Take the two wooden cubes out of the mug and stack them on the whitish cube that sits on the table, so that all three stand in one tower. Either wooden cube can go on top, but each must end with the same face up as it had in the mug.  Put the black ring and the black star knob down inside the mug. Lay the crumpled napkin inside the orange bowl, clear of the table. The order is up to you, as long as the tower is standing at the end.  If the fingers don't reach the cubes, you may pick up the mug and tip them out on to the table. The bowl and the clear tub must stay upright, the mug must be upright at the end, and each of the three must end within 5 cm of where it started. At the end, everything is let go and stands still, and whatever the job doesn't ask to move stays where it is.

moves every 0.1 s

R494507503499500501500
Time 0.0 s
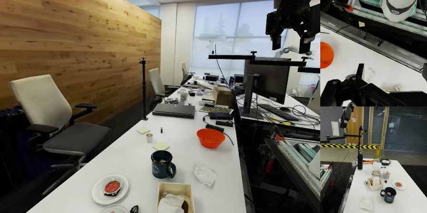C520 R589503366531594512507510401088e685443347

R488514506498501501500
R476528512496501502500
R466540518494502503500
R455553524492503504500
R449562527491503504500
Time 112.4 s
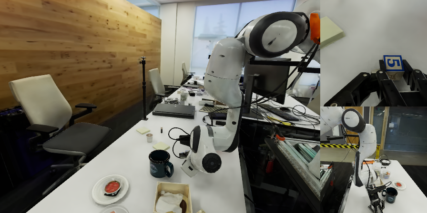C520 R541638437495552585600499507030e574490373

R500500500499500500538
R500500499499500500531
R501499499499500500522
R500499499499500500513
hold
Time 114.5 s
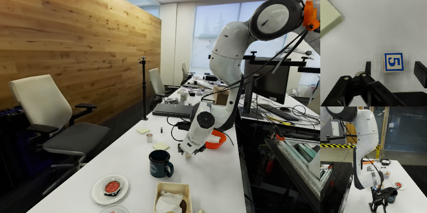C520 R540636435496586551600501506069e586478390

R503493498469499497500
R502497497472498497500
R502499496478498498500
R504500496476498498500
R504502495473498498500
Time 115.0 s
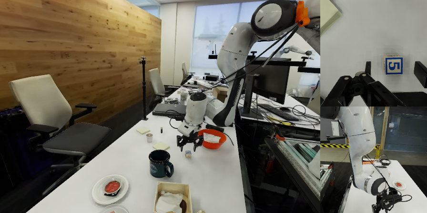C520 R539633436497598520600502505069e600476406

R505503497469498497500
R506507498466498496500
R504512498465498497500
R498517495464498498500
R494521492463498498500
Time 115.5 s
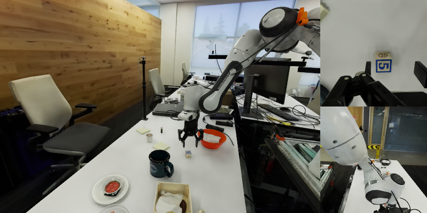C520 R543630440501599483600499505069e620483424

R490523489462498499500
R488523488462498499500
R488523486464499500500
R488523485467499500500
R489523482472499500500
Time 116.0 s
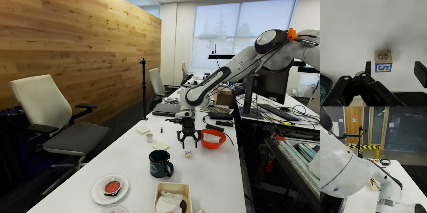C520 R543633440504587451600499506068e626500433

R490521481475499500500
R491519480479499500500
R491517481481498500500
R492513482486498500500
R492510484489498500500
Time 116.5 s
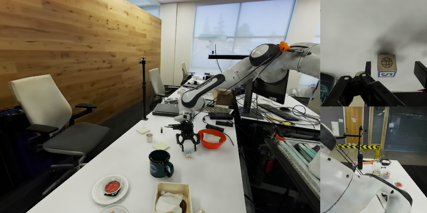C520 R542638439503575434600500504068e624515433

R494508484492497500500
R495506485493497500500
R497505485493497500500
R498505484493497499500
R498506487495498499500e487508495
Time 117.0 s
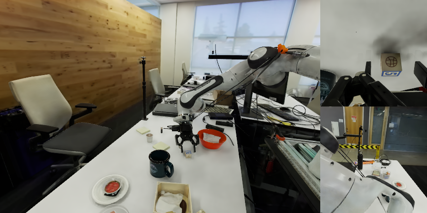C520 R541638437504573431600500506068e622518433

R499506492497499499500
R501505498
R503501501
R503499503
R503498502
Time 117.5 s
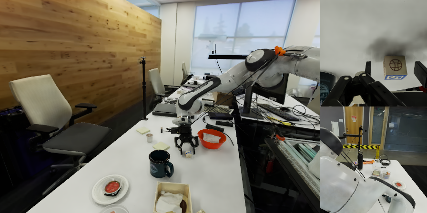C520 R540640435505571429600500506068e619520432

R503498501
R502498499
R502498499
R502498499
R502498499
R502498499
R502498499
R501490504
R501482508
R501470514502502500500
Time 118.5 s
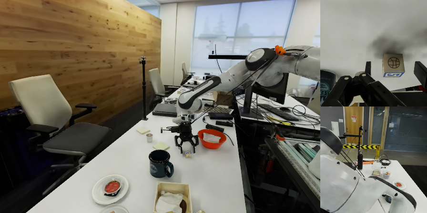C520 R540638436505571430600500506068e620518432

R500461519503504499500
R501465512507511498500
R501473503511518496500
R501483494515523495500
R502488487517526494500
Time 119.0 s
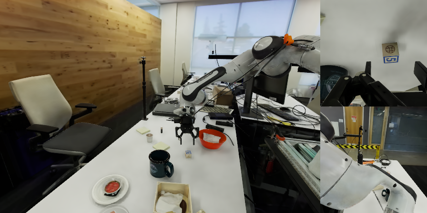C520 R540629442496578438599498490068e625505433

R503489484517527494506
R504488484518527494506
R505487487519527493507
R505487489519527493500
R504487491519527492500
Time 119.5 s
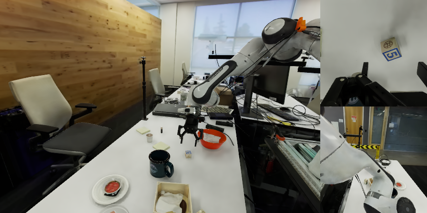C520 R540627439484589458590496457076e629488430

R502487492518527492500e475449468
R499489493516527491500
R496489494514527491500
R493490495511528491500
R492492496509528491500
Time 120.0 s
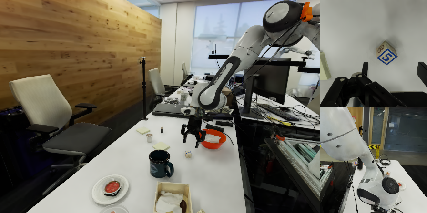C520 R543626438485596478570495429076e620475420

R491494496508528492500
R490496496508528492500
R490498495507528493500
R489499493507528493500
R489500492506528493500
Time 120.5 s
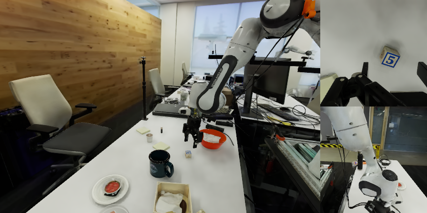C520 R543626439492599491541495409076e608471409

R489501491506528493500
R490502491506527493500
R490503491506525493500
R491513491504519495500
R492522491502512497500
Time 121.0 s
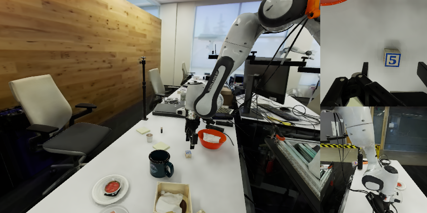C520 R542626438499600499511500401076e598470400

R493531491501507499500
R493539493500504500500
R491542494
R488543493
R486534493
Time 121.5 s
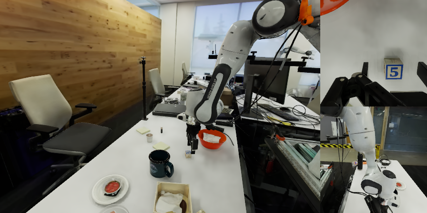C520 R545634438501600500507499400076e595475400

R485525493
R485518493
R485514493
R487512493
R491509494
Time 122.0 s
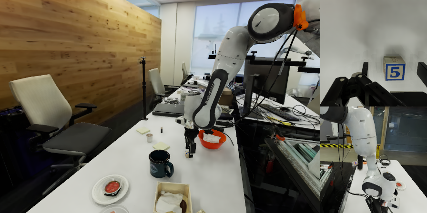C520 R542639437500600500506500400076e592479401

R496505497
hold
hold
R501497500
R502498500
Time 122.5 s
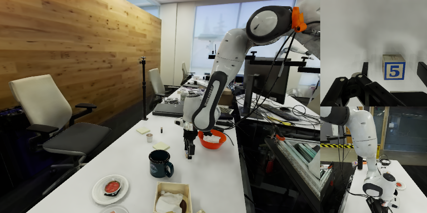C520 R541640436500600500506500400076e591480401

R502498500
R501498499
R501498499
R501498498
R501498498
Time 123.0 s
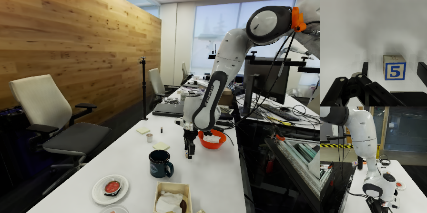C520 R541640436500600500506500400076e592480402

R501498499
R502498499
R502498499
R502498499500499499460
R502498499500499499460
R502498499500499499460
R502498499500500499460
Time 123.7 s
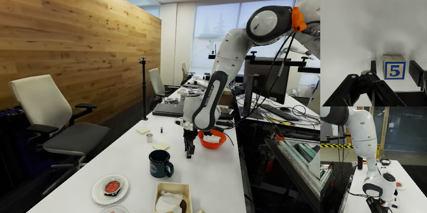C520 R540640436500600500507500400050e592480402

R502498499500500499460
R502499499500500499460
R502499499500500499465
R501500500500500499470
R501500500500500499470
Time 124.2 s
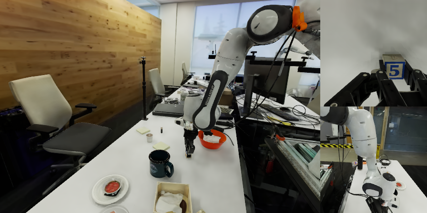C520 R541640436500600500507500400030e592480401

R501500500500500499470
hold
hold
hold
hold
R499491501500499500490
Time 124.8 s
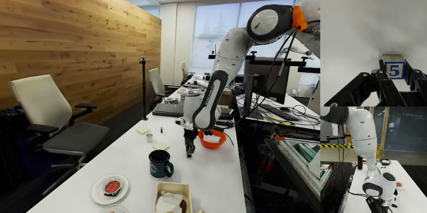C520 R541640436501600500507500400030e592479401

R499482501
R499483500500490500490
R501486499500482500490
R502493497500472500490
R502498497499466501490
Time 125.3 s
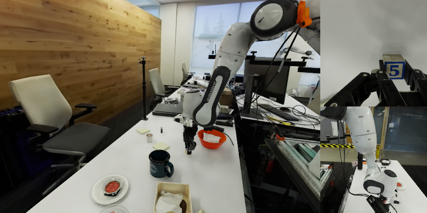C520 R541635436502600502524501403030e594476400

R502501497498462501490
R501501497498461501490
R500501498498461501490
R498501498498460502490
R497502497498460502490
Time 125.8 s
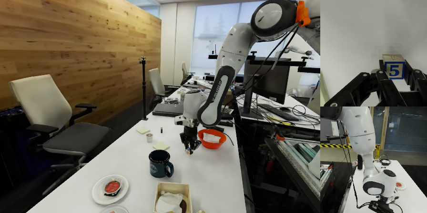C520 R542635436502600502562500422030e597476403

R497502497498460502490
R497503497498460502490
R496504497497460502490
R495504496497460502490
R494505497497460502490
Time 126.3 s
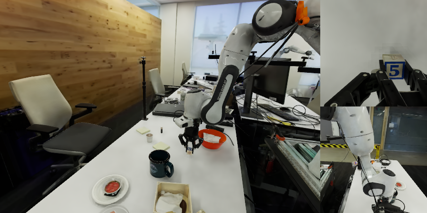C520 R543634436502600502594498466030e601476408

R493506497498463502490
R492506497498465502490
R491511498498472503490
R491514498497478503490
R490518499497487503490
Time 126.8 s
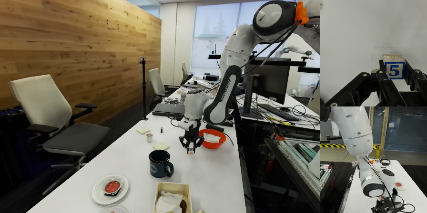C520 R544635435503600502600497501030e603476410

R489520500497492503490
R487517500498496503490
R487514501498497504490
R487510501498497504490
R487508501499498504490
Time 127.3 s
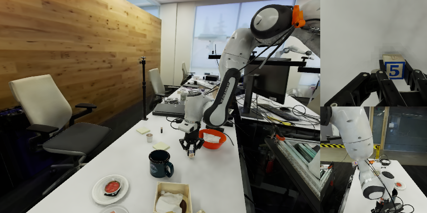C520 R544638435503600501600496505030e603479412

R487507501499498504490
R487507501499498504490
R488507501498499504538
R491506500498499503538
R494504500499500503538
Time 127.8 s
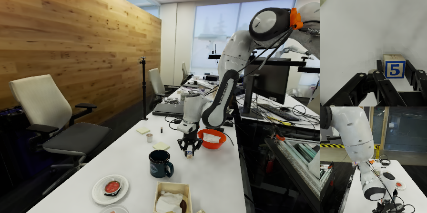C520 R541639435501600500600499507042e603481413

R497502500500500502531
R499500499500500501522
R500499499500500500513
R501498500
R501498500
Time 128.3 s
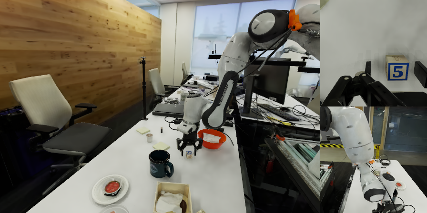C520 R541640435500600500600500507069e603482414

R501498500
R501498500
R501498500
R501498500
R501498500
R501498500
R501493501497500499500
R501487502494500499500
R502484504487500498500
R504483507482500498500
R503486507476500498500
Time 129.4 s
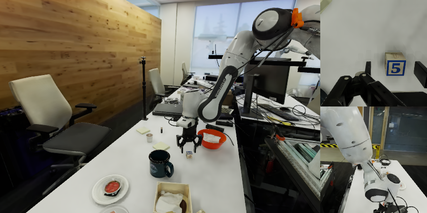C520 R541635436501599489600500507069e610482419

R501492506472500498500
R498501503469501499500
R494508501468501499500
R491514498467501500500
R490518496467501500500
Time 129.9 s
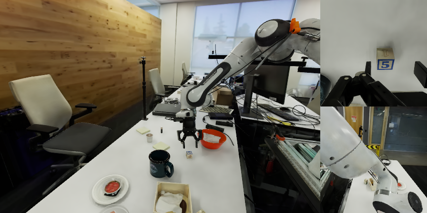C520 R544632438505589456600498507068e620493428

R489521493470501500500
R489522491473501500500
R490522489478501500500
R491521488482501500500
R491516491488501500500
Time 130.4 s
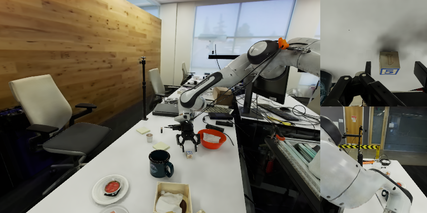C520 R543638436505575434600500507068e620511432

R492510493492500500500
R494505496495500500500
R496502496496500499500
R497501496497500499500
R498501496497499499500
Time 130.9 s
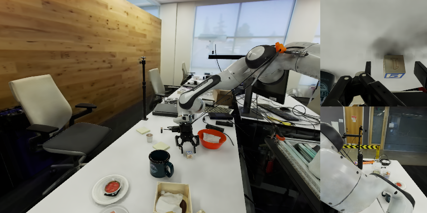C520 R541639435504572431600500506068e618516432

R499503496
R500503498
R501503499
R502502501
R503501502
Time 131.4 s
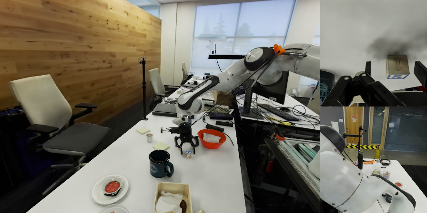C520 R540639434505571429600500507068e617517431

R502500501
hold
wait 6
R503499499500502500500
R506498497500503500500
R505498497
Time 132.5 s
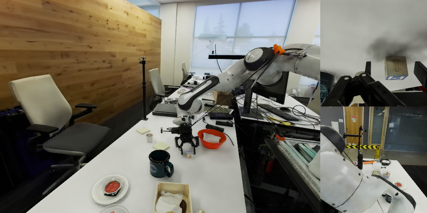C520 R541640434505570429600500507068e617518431

R505498498
R503498498501502500460
R502498498502502500460
R501498498502502500460
R501498499502502500460
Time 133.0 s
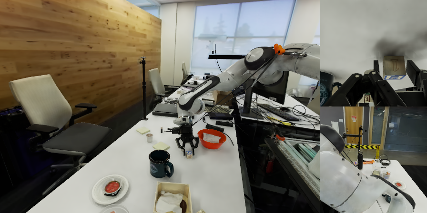C520 R542640434504570429600500506042e618517431

R502498499501502500460
R501499499501502500463
R500499499500501500470
R499500499500501500470
R498500499500500500470
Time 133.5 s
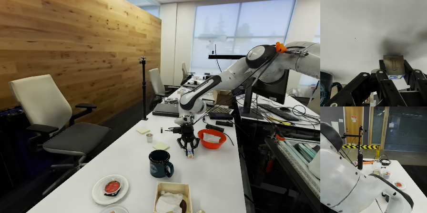C520 R543639434503571430600500505030e619515432

R497500500
R498500500
R498500500
R498500500
R498491501501500500490
R498483501503500500490
R500472496507500500490
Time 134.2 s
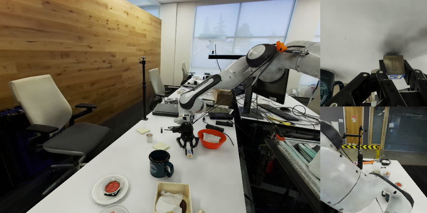C520 R541638434502572431600500504030e620512432

R503463490512500500490
R509462480517499499490
R515464473520499499490
R520468465524498498490
R523471460526498498490
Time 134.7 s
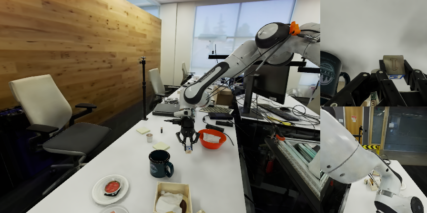C520 R539627427500585447600502502030e622492428

R524471458528498498490
R523470458529498498490
R521469459530498499490
R520469461531498499490
R517470463530497499490
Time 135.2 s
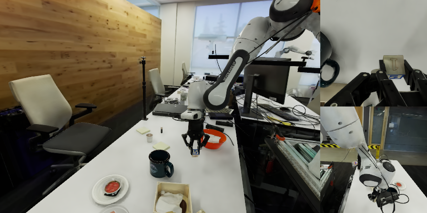C520 R544620410499597477600501502030e618468413

R514471464529496500490
R509473466526495501490
R505476467523495502490
R502480468520495503490
R500484469517494503490
